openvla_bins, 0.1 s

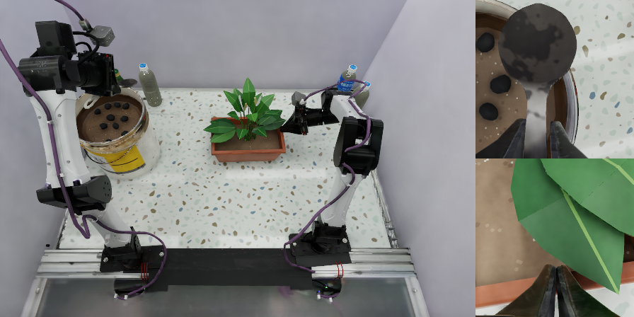R 163 -111 1025, -94 10 32, 9 -85 52, 0. L -337 -195 764, 18 -28 94, 97 20 -13, 12. Camera 951, 2 -51 -86

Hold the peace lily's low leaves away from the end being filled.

128 126 130 127 129 128 0 128 128 128 128 128 129 2
